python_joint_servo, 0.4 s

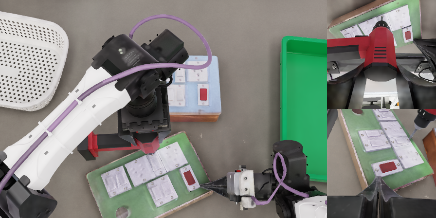R joints 12 81 14 25 -72 -59, 198 -108 62, 3 98 -20, 96 3 28, 0. L joints -43 120 128 -93 0 -49, 264 21 198, 5 -6 -100, 9 -99 7, 44. Camera -4 0 962, 39 -1 -92, 1 -100 2
right.servo_j([0.206, 1.417, 0.247, 0.433, -1.251, -1.026])
right.gripper.move(0.000)
left.servo_j([-0.752, 2.096, 2.240, -1.628, 0.005, -0.853])
left.gripper.move(0.044)

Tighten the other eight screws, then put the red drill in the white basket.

right.servo_j([0.195, 1.425, 0.227, 0.372, -1.190, -1.026])
left.servo_j([-0.806, 2.161, 2.283, -1.624, -0.001, -0.125])
left.gripper.move(0.000)
